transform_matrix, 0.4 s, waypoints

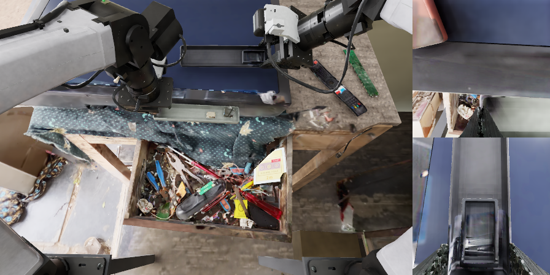R 435 -122 178, 26 58 -77, 95 1 32, 47. L 342 125 98, 13 3 -99, -2 -100 -3, 1. Camera 53 2 552, 43 0 -90, 1 -100 0
right matrix: -0.198 0.946 0.258 0.435 0.814 0.012 0.581 -0.122 0.546 0.325 -0.772 0.178; gripper: 0.047
left matrix: 0.991 -0.021 0.132 0.342 -0.025 -0.999 0.031 0.125 0.131 -0.034 -0.991 0.098; gripper: 0.001

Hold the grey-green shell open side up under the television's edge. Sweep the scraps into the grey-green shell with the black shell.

right matrix: -0.202 0.909 0.364 0.497 0.832 -0.037 0.554 0.020 0.517 0.414 -0.749 0.168; gripper: 0.003
left matrix: 0.986 -0.055 0.157 0.343 -0.055 -0.998 -0.005 0.215 0.157 -0.004 -0.988 0.105; gripper: 0.000
